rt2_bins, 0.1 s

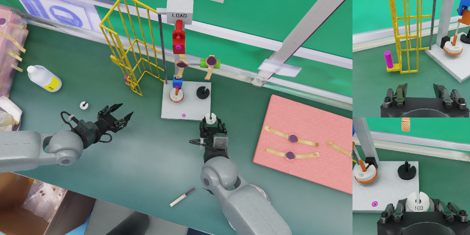R 544 -202 74, 68 17 -71, 25 -97 1, 45. L 486 120 81, 73 -28 -62, -36 -93 -1, 55. Camera 295 -137 997, 23 7 -97, 28 -96 0

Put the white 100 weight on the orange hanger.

0 128 139 131 128 128 128 255 126 137 128 127 125 129 102
